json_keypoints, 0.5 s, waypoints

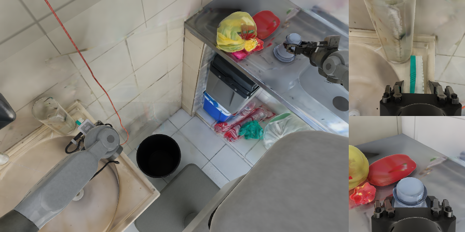R 264 -825 82, 65 -48 -58, -59 -81 0, 65. L 585 69 31, 63 8 -77, 12 -99 0, 56. Camera 142 28 871, 28 -27 -92, -70 -72 0
{"right": {"points": [185.1, -767.4, 151.7, 288.8, -790.5, 81.6, 238.4, -859.2, 81.5]}, "left": {"points": [509.4, 59.8, 123.2, 589.9, 31.3, 30.7, 580.8, 106.6, 30.7]}}

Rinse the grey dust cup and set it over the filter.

{"right": {"points": [186.9, -767.3, 150.0, 280.7, -804.4, 80.4, 250.9, -845.2, 80.2]}, "left": {"points": [509.3, 60.1, 123.1, 589.7, 33.5, 30.7, 581.1, 104.8, 30.6]}}
